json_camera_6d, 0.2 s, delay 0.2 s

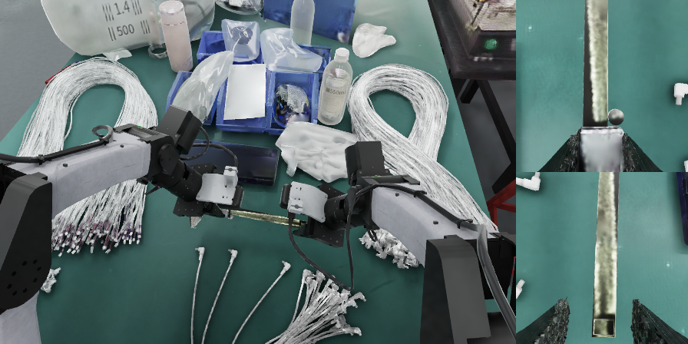R 84 99 744, -55 26 79, 19 -89 42, 42. L -75 72 765, 51 47 72, -21 88 -43, 28. Camera 716, 0 -62 -79
{"right": {"position": [0.084, 0.099, 0.744], "rotation": [-0.814, -0.379, -0.439, 0.187, -0.888, 0.419], "gripper": 0.042}, "left": {"position": [-0.075, 0.072, 0.765], "rotation": [0.834, -0.071, -0.548, -0.208, 0.878, -0.431], "gripper": 0.028}}

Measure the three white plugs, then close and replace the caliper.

{"right": {"position": [0.087, 0.075, 0.702], "rotation": [-0.775, -0.400, -0.488, 0.194, -0.887, 0.419], "gripper": 0.050}, "left": {"position": [-0.067, 0.061, 0.761], "rotation": [0.800, -0.127, -0.586, -0.186, 0.877, -0.443], "gripper": 0.000}}
